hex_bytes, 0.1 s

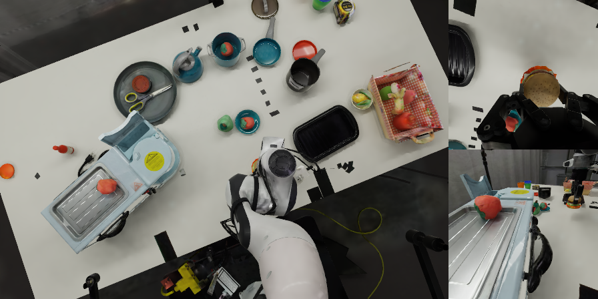R 140 1046 25, 0 100 0, -76 0 -65, 66. Camera 1141, 0 100 9, 100 0 0

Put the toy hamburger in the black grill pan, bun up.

800800800800800800B86
